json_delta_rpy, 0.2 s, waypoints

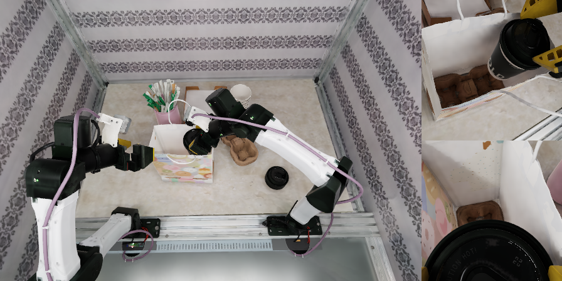R 233 51 287, 18 69 -71, 97 -26 -1, 70. L 149 203 372, 54 -54 -64, -43 -84 34, 93. Camera -161 0 948, 50 1 -87, -1 -100 -1

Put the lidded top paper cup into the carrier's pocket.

{"right": {"position": {"x": -2.3, "y": -1.6, "z": -6.2}, "rotation": {"roll": -0.3, "pitch": 0.2, "yaw": 1.5}, "grip": 0.69}, "left": {"position": {"x": 0.0, "y": 0.0, "z": -0.3}, "rotation": {"roll": 0.0, "pitch": 0.1, "yaw": 0.1}}}
